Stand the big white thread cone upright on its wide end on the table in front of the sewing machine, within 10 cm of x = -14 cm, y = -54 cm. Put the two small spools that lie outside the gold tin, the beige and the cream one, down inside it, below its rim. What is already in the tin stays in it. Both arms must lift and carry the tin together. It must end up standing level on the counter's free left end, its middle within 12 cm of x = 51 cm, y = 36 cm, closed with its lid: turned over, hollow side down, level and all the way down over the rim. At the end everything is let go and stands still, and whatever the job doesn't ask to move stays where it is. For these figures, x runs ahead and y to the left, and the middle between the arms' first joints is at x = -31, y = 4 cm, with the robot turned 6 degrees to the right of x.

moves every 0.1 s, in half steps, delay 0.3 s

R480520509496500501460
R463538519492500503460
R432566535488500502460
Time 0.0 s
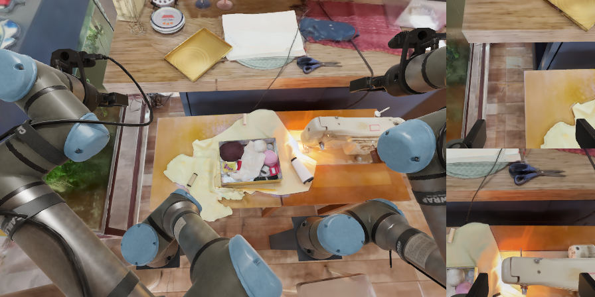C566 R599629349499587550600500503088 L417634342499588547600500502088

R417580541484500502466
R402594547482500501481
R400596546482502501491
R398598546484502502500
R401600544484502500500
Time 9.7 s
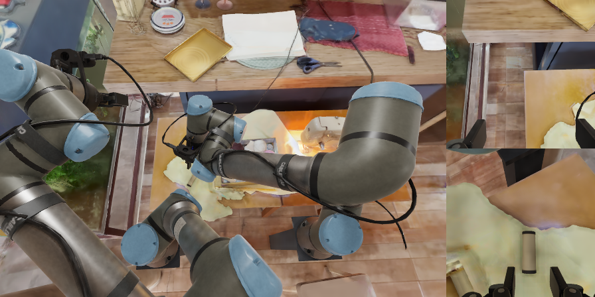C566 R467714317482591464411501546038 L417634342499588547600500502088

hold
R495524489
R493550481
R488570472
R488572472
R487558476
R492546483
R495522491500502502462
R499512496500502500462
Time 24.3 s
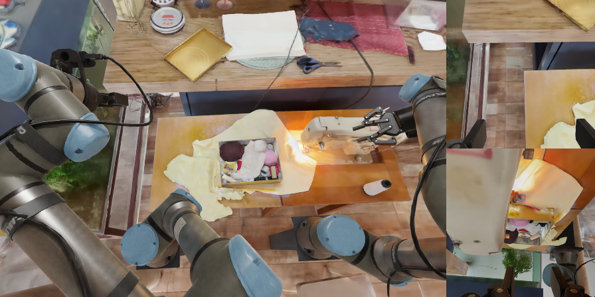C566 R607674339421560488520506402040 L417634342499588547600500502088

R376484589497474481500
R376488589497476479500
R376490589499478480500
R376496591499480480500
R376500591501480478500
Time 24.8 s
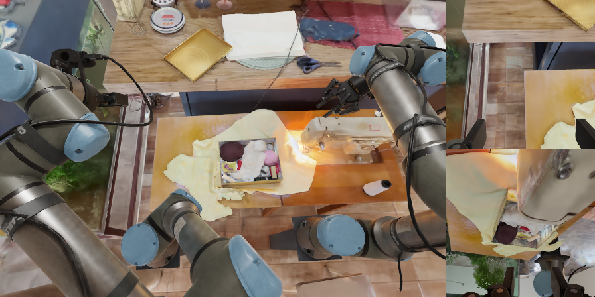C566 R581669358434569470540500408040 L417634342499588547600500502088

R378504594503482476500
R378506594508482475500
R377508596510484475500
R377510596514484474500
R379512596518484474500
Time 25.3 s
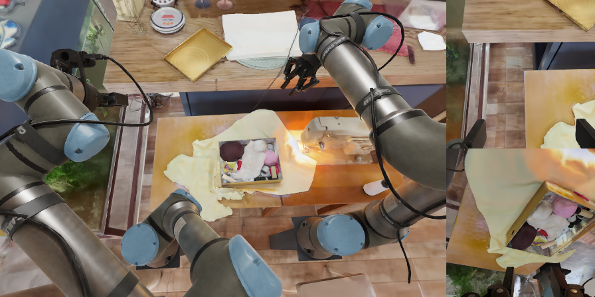C566 R553667379452579462554492416040 L417634342499588547600500502088

R379514596520484473500
R379516598524484473500
R379516598526486473500
R379516598530486474500
R379516600534486475500
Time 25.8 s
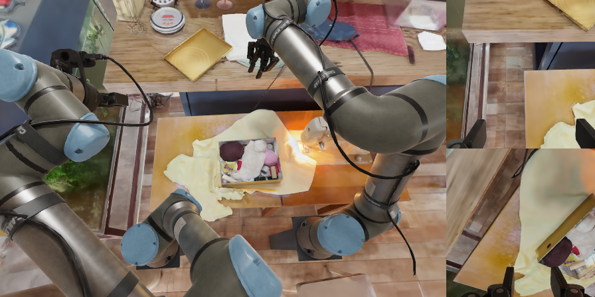C566 R525669401475592469563491422040 L417634342499588547600500502088

R385524597536486475500
R391532596536486477500
R423544570524492485500
R453552548515494492500
R485538520
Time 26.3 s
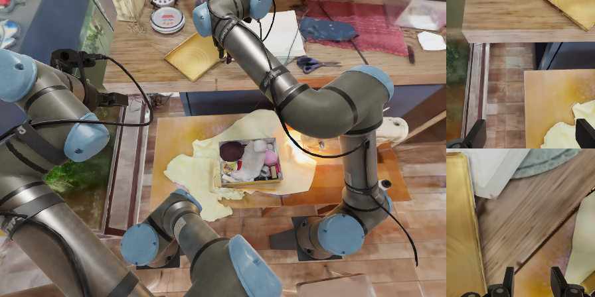C566 R498672423497600493570497429040 L417634342499588547600500502088

R493520509
R500508500
R500506500
R500506500
hold
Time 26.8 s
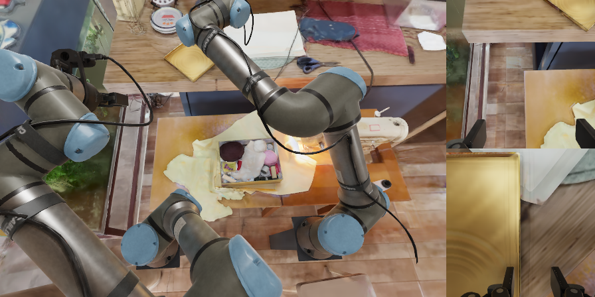C566 R490678431502600502572500431040 L417634342499588547600500502088

R500504500
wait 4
R493518509500502500500
R485532520
R485544522500504500500
R490544517
R497540508
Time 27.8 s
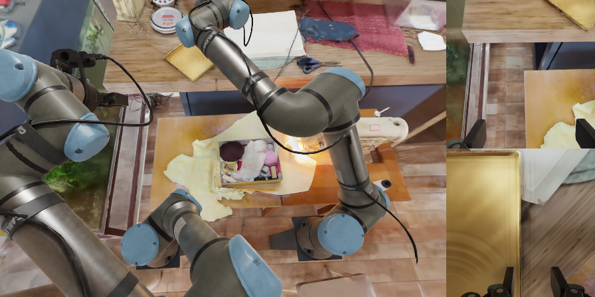C566 R488682433502600502572500430040 L417634342499588547600500502088

R501536504
R504520501498500500460
R502508500500500500460
R502500500500500500461
R500500500500500500476
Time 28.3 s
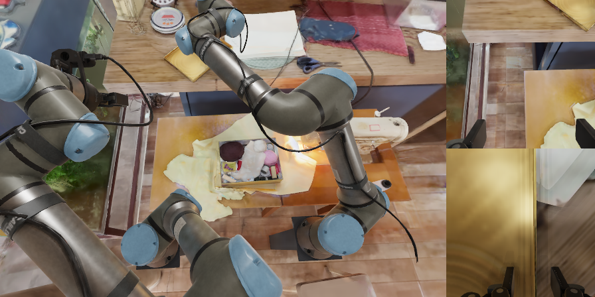C566 R487690435502600502571500430040 L417634342499588547600500502088

R502496498500500500491
R500496500
hold
R500496500
hold
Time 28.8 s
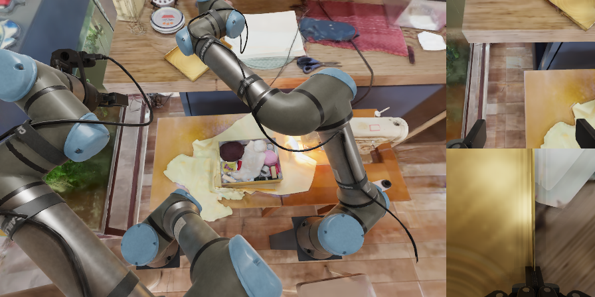C566 R487691435502600502571500430002 L417634342499588547600500502088

hold
R500496502
R500496502
hold
R501472492 L509498509505518505460
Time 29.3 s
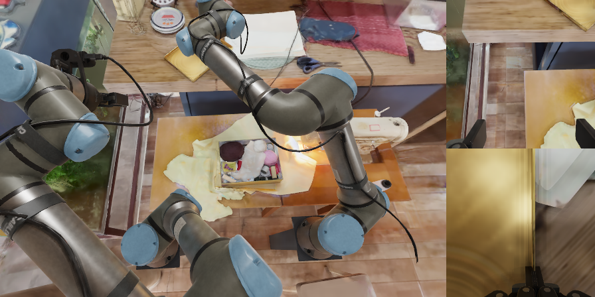C566 R487691435502600502571500430002 L417634342499588547600500502088

R502442486 L518496519510536512460
R501428466497506506498 L530490533519564521460
R499438451494510511498 L537488540523580525474
R501450407490522527498 L544486547528592530490
R503454377488532539498 L546488547530592531500
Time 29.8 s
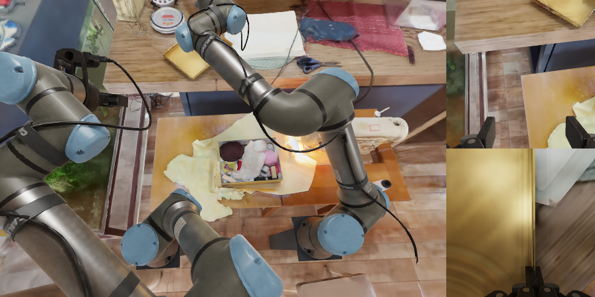C566 R488684433502600502571500429002 L420633344503586551599505487064

R509454350489540549498 L548490547534592531500
R507454350493540549498 L548490547534592531500
R510454348495538552498 L550494548538590530500
R508452348495536552498 L550492548538590530500
R509454352493532551498 L550492548542588528500
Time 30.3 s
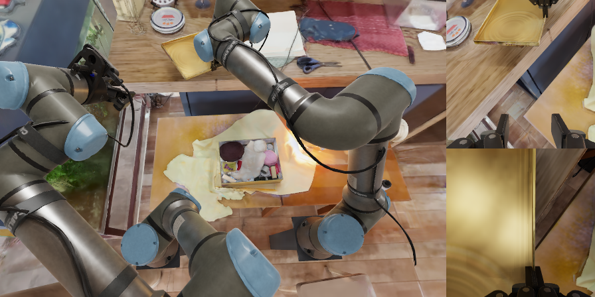C566 R489672405472596497549512414002 L431630355527574561557539428046

R509456354491530547497 L550492548542590530500
R508468386490524539497 L550492546544588531500
R504474414494518529497 L548492545546588533500
R502488460496508516497 L548492543548586531500
R501494482499502506497 L548494545548586531500
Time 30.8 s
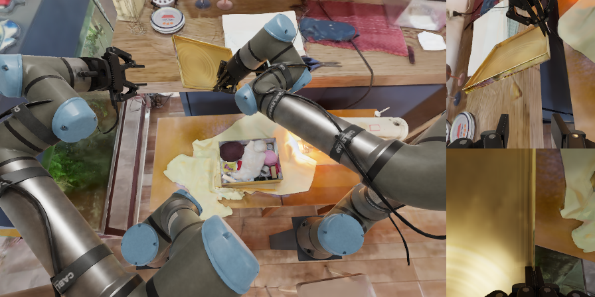C566 R491663375440580503521520404003 L441629365551565556495567426046

L548496543548580529500
L549500541549578527500
L544506533538558520500
L538510528526542514500
L520508513511518508500
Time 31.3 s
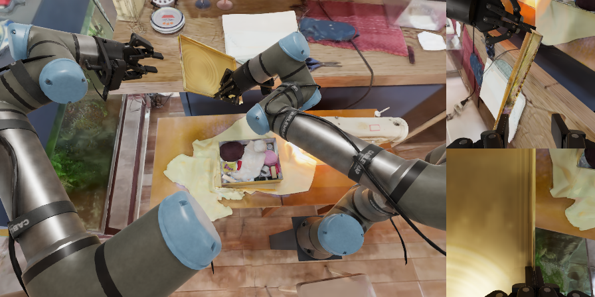C566 R491660367432574505514520403003 L452627375568562539442578478046

L507504507506508503500
hold
hold
hold
hold
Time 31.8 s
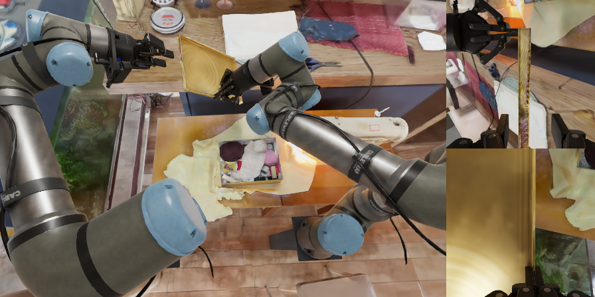C566 R491661367433574505514520403003 L458629379572562532433574506046

L518510503
L535520507502500502500
L549530513
L548532515
L538530514
L529524512
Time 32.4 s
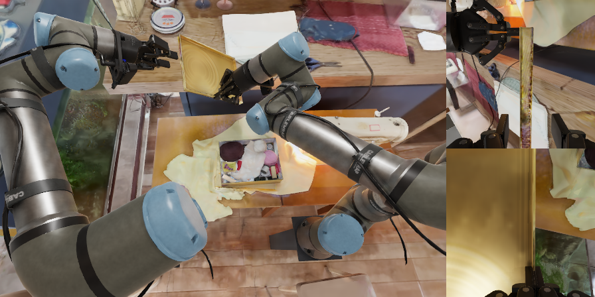C566 R491661367433574505514520403003 L462631380571562532433574506046

L515514508500500498460
L508508503500500498460
L502502500500500500460
L500500500500500500471
L500500500500500500485
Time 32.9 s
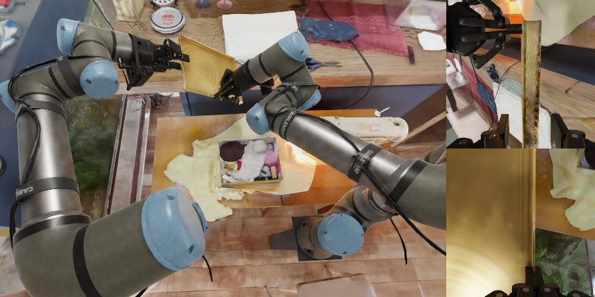C566 R491661367433574505514520403003 L468636383571562533433574506038

L500500500500500500485
L500500500500500500485
hold
R508490499500500500522
R516482498500500500522
R533468497502498498522
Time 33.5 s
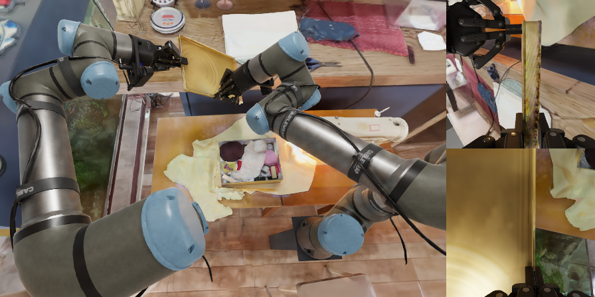C566 R491661367433574505514520403003 L468636383572562533433574507016

R539462493504496499511
R553484481519474495500
R561512472532456490500
R575544458548430487500
R584556451555418484500
